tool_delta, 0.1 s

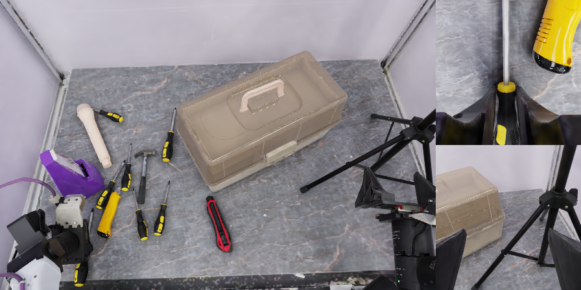R 323 536 206, 10 -13 99, 99 2 -10, 89. L -360 825 121, -1 90 43, 100 -1 5, 20. Camera 842, -1 89 45, 100 1 0

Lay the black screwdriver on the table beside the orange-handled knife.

R500500500 L511498504501506502480
